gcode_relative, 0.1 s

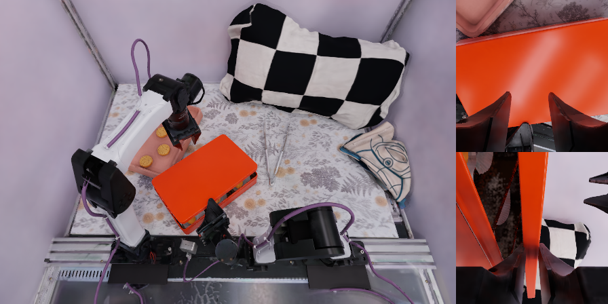R 134 85 90, 79 61 -11, 10 5 99, 16. L 302 158 195, 22 11 -97, 50 -87 1, 40. Camera -123 11 857, 51 2 -86, 1 -100 -2

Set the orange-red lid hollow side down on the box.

T1 G91 G1 X0.0 Y0.0 Z0.0 A0.0 B0.0 C0.0 S0.0
T2 G91 G1 X0.0 Y0.0 Z0.0 A0.0 B0.0 C0.0 S39.7
